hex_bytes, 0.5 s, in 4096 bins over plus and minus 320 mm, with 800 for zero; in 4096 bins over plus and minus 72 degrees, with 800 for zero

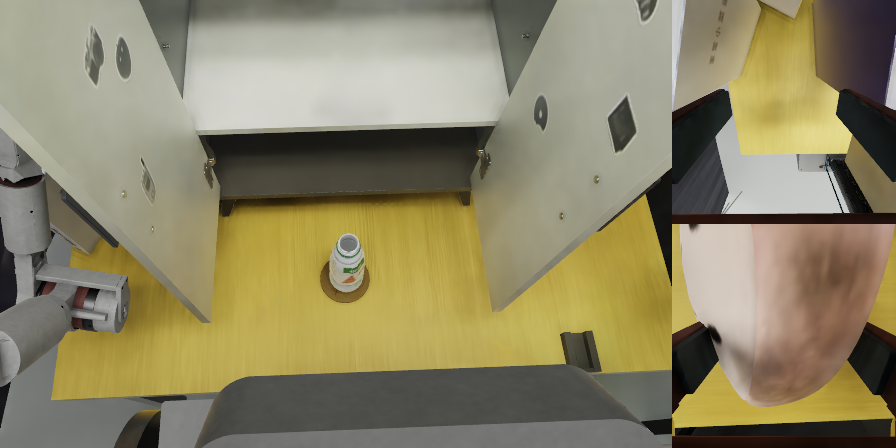R 454 984 555, -14 99 0, 1 0 100, 69. L -385 790 405, 1 100 -1, 100 -1 4, 78. Camera 1076, 0 93 38, 100 0 0

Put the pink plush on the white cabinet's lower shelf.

7C27C97F870E9EFAF5A1F800800800800800800000
